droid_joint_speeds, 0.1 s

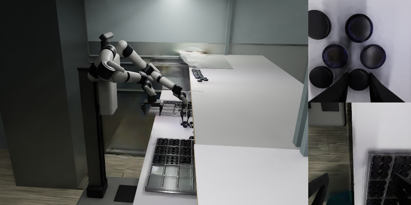R joints -55 73 -74 -141 -7 58 -58, 315 -181 168, 3 0 -100, 100 1 3, 89. L joints -42 16 -53 -64 -19 27 -63, 527 74 14, 0 -19 -98, -100 0 0, 28. Camera 482 -1756 826, -9 93 -34, 100 10 0

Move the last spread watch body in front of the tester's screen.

[0.00, 0.00, 0.00, 0.00, 0.00, 0.00, 0.00, 0.01, 0.00, 0.03, -0.02, -0.05, 0.02, 0.03, 0.01, 0.88]
